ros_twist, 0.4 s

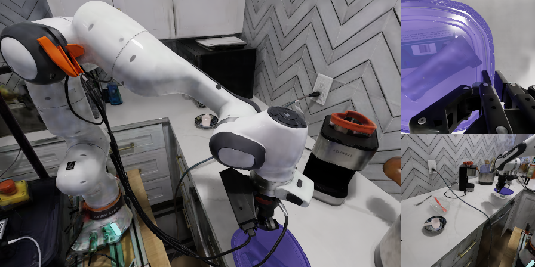R 386 -352 72, -1 1 -100, 26 97 1, 13. Camera 120 -563 592, 35 74 -57, 90 -44 -2

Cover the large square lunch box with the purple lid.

twist: {linear: {x: 0.000, y: -0.001, z: 0.001}, angular: {x: 0.00, y: 0.00, z: 0.00}}
gripper: {position: 0.003}
